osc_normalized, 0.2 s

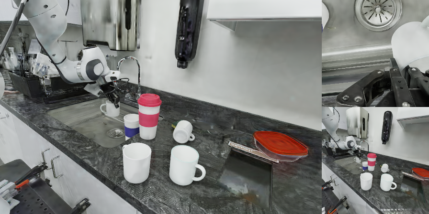R 636 209 164, 38 -8 -92, 19 98 -1, 9. Camera 11 -474 520, 80 48 -36, 54 -84 8

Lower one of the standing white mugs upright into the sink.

[0.002, 0.083, -0.226, 0.002, 0.002, 0.021, 0.99]
